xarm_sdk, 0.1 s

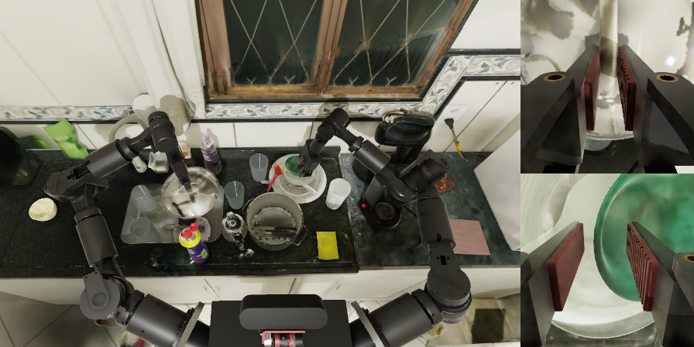R 598 -135 112, 18 11 -98, 97 17 19, 32. L 460 325 250, 0 1 -100, -90 -44 0, 12. Camera -86 34 1227, 52 1 -86, 0 -100 -1
right.set_servo_cartesian([598.4, -135.0, 112.1, 168.8, -4.4, 101.0])
right.set_gripper_position(316)
left.set_servo_cartesian([460.4, 325.1, 249.7, 180.0, 0.5, -64.0])
left.set_gripper_position(124)

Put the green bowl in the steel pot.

right.set_servo_cartesian([598.2, -134.9, 108.7, 168.9, -4.4, 101.0])
right.set_gripper_position(0)
left.set_servo_cartesian([460.6, 325.1, 249.9, 179.9, 0.5, -63.9])
left.set_gripper_position(0)
